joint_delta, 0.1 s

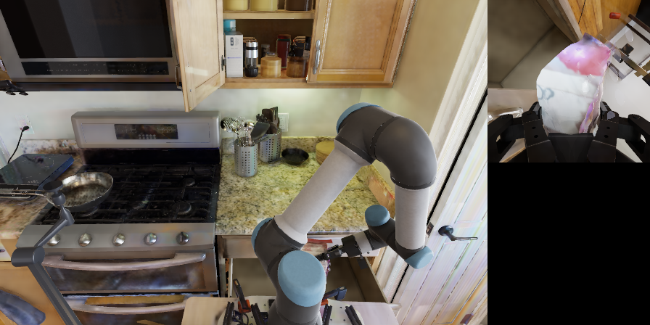R joints -249 -53 122 -97 -71 53, 282 -143 -46, 0 90 -44, -72 31 62, 55. Camera -446 150 820, 86 -1 -52, -1 -100 0

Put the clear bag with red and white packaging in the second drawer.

R539663456350507482461
